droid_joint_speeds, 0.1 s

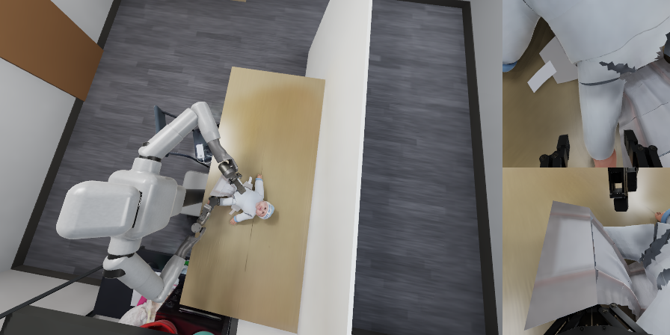R joints 28 45 -94 -102 32 -13 -6, 245 67 98, 32 90 -31, 94 -33 0, 0. L joints -78 59 99 -113 -103 60 26, 355 185 137, 13 -14 -98, -70 -71 1, 58. Camera 474 131 1166, -3 15 -99, 99 16 0

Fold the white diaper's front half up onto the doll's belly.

[0.07, 0.04, 0.05, -0.03, 0.08, 0.05, 0.10, 1.00, -0.44, 0.05, 0.52, 0.03, 0.53, -0.19, -0.65, 0.20]
